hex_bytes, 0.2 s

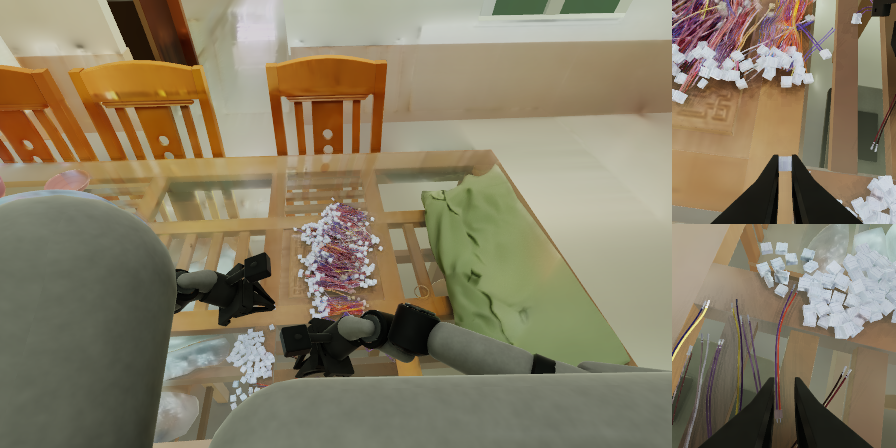R -66 629 226, -67 71 -22, -31 0 95, 13. L -136 594 340, 69 72 13, 19 -1 -98, 8. Base. Camera 654, 0 73 69, 100 0 0

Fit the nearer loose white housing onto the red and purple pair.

7FE7FF807800800800D788097F87FC8007FE80CFDF800800800
